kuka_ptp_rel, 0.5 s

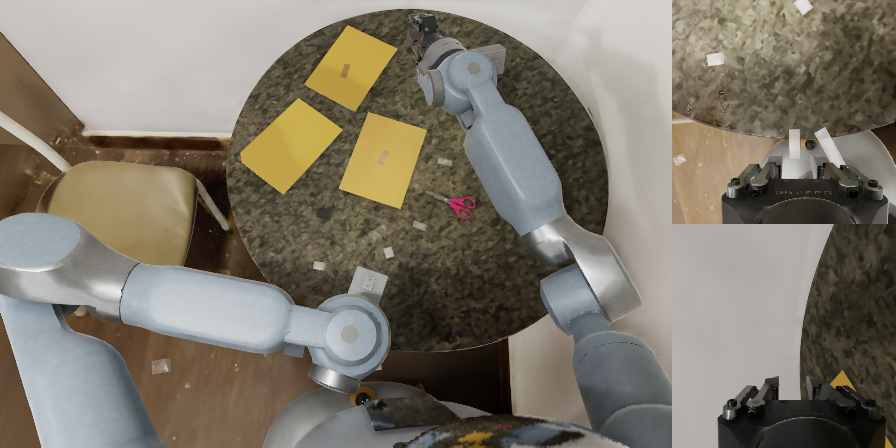R joints -14 76 -2 63 120 13 38, 821 -141 111, 86 11 -50, -50 -6 -86, 29. L joints -13 -59 71 -134 -148 8 -86, 216 29 44, 8 -4 -100, -41 -91 0, 31. Camera 115 62 913, 34 -3 -94, -7 -100 0

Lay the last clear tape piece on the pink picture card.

R: GRIP(30.2)
L: PTP_REL {A1 -2.12, A2 -1.17, A3 8.05, A4 2.97, A5 4.07, A6 -1.70, A7 6.73}
L: GRIP(31.8)
